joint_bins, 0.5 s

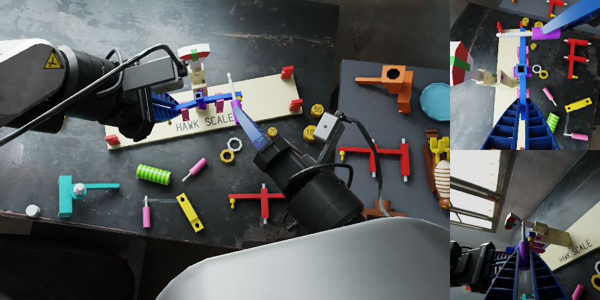R joints 8 -38 41 -124 64 24 61, 378 -77 174, 91 38 -16, 0 -38 -93, 15. L joints -88 54 -96 -83 -47 -40 -22, 421 26 155, -1 -60 -80, -100 3 -1, 8. Camera 126 7 869, 28 -7 -96, -23 -97 0

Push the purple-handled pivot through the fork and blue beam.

129 129 127 129 130 126 130 0 127 128 128 127 128 128 128 0
